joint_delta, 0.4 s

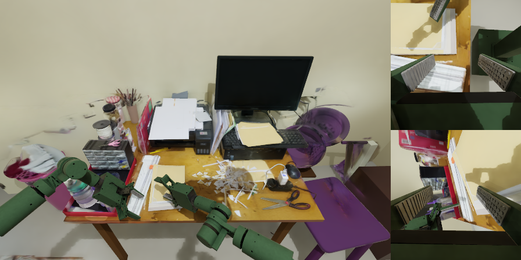R joints 124 -117 38 36 7 -13 -85, 597 158 83, 56 71 -43, -27 -34 -90, 85. L joints -112 -71 126 -88 -54 77 55, 524 235 42, 4 -53 -85, -100 -6 0, 85. Torso joints 221. Base. Camera 110 0 802, 78 0 -63, 0 -100 0

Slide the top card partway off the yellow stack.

B520497498
